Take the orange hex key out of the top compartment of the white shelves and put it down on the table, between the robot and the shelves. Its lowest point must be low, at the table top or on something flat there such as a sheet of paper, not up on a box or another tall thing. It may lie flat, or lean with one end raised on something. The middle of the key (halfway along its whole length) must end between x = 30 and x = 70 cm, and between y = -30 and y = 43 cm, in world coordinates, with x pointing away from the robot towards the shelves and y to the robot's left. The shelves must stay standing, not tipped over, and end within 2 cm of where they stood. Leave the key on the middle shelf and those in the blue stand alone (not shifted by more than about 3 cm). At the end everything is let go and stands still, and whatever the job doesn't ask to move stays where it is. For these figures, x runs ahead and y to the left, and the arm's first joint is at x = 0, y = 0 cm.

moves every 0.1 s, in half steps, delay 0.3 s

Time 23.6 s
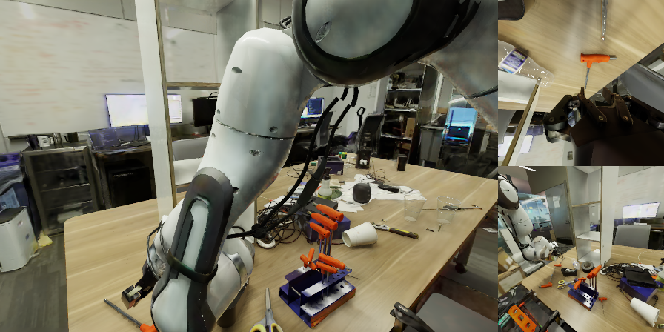C516 R436616370449581529448498414045e528485321

hold
hold
R498500505
R498500505
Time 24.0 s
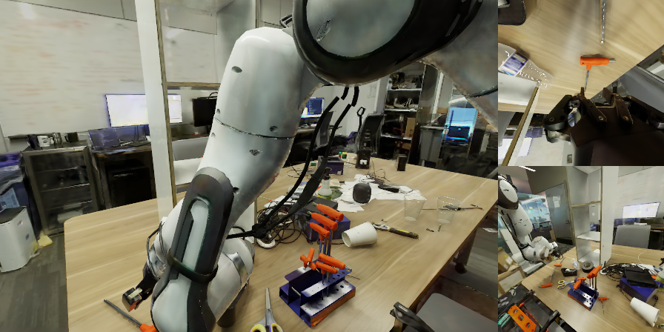C516 R437617369450582528449499414045e528485321

R497500503
R496500501
R496500501
R496500501
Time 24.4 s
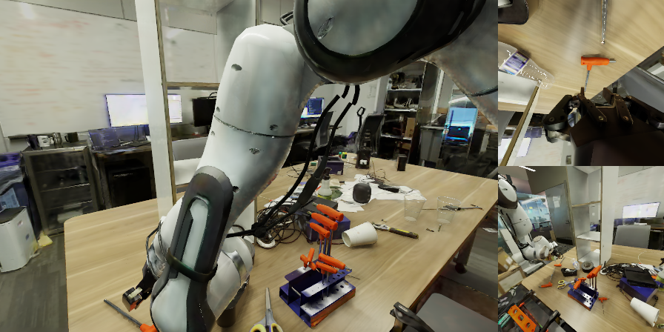C516 R437616369451582528449499414045e528484320

hold
hold
hold
hold
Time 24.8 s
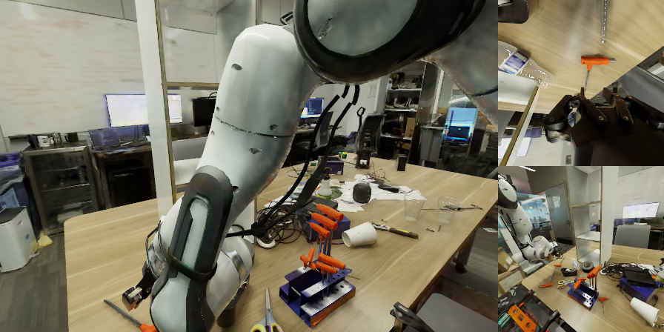C516 R437616369451582528449500414045e528484320

hold
hold
hold
hold
